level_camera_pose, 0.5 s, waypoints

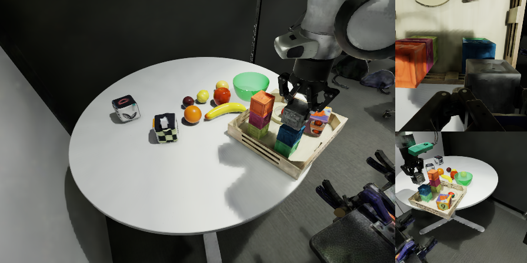R 242 372 419, 3 100 0, 68 -2 -73, 48. Camera 554, -6 71 70, 100 8 0
R560593355503600500568498427048

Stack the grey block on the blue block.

R562598358500600500567500425008
